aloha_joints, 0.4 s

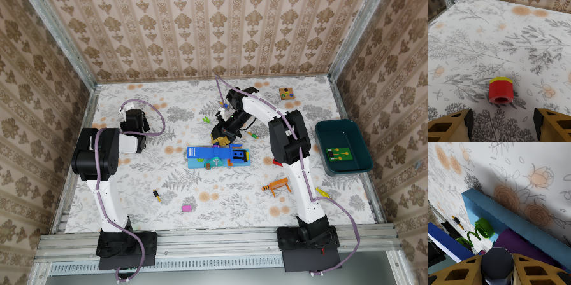R joints 22 139 113 -69 -48 13, 360 -10 65, -35 65 -67, 1 -72 -70, 21. L joints -6 118 53 32 -22 -14, 497 340 40, 80 34 -50, 40 -92 1, 50. Camera -138 -9 939, 49 1 -87, -3 -100 -2
[-0.107, 2.059, 0.933, 0.561, -0.392, -0.252, 0.54, 0.379, 2.418, 1.969, -1.199, -0.834, 0.227, 0.23]

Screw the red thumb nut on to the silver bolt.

[-0.076, 2.136, 1.011, 0.562, -0.351, -0.225, 0.53, 0.379, 2.418, 1.969, -1.199, -0.834, 0.226, 0.20]
